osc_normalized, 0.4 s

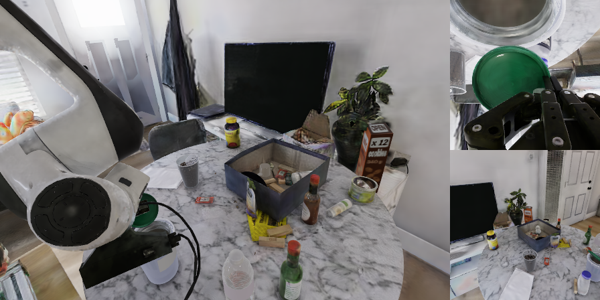R 292 43 195, 30 68 -67, -91 41 2, 4. Camera 170 -426 572, 65 60 -48, 64 -76 -8

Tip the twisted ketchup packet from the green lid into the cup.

[0.002, -0.002, 0.001, 0.005, 0.001, 0.010, 0.99]
